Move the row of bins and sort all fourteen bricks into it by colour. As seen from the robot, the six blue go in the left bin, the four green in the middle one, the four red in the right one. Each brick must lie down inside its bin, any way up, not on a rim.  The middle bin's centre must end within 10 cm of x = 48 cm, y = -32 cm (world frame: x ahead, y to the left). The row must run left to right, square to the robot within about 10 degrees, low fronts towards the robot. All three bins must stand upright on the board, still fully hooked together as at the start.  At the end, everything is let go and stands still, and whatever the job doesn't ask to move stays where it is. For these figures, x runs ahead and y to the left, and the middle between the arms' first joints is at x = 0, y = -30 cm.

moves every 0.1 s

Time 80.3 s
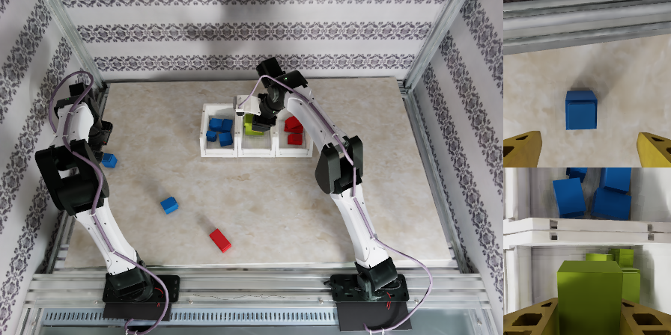C560 R496715414458589520502479598031 L376721392476596514513489599063

R497495504 L500495503
R499495503 L500496501
R500494502 L500496500
R500494502 L500496500
R501495501 L500496500
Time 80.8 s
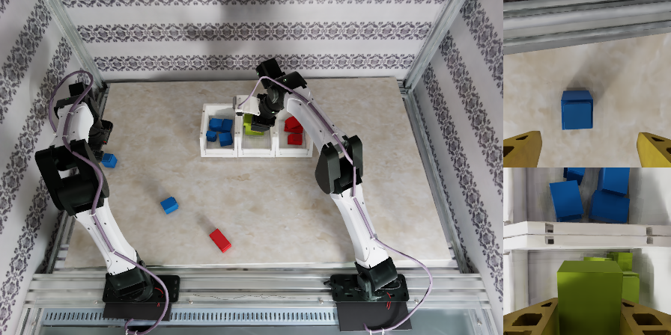C560 R495716414457588520502479598031 L377721393477596515513488598063

R501493500 L500497499
R501493500 L500498499
R501493500
R501493500
R501494500
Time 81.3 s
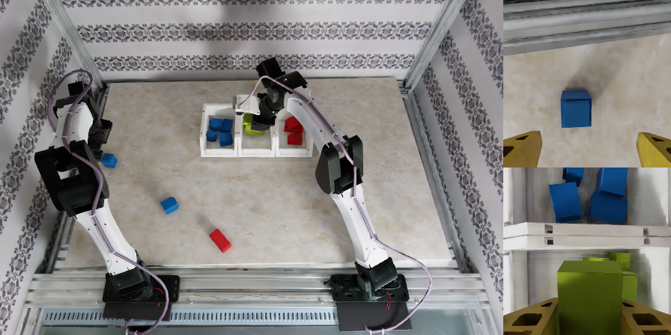C560 R495715415457588521502478597031 L377720393476596516513487598063

R501496500
hold
hold
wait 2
R502501502502503498490 L498512502497500499500
R504501504504506496490 L497523504495500498500
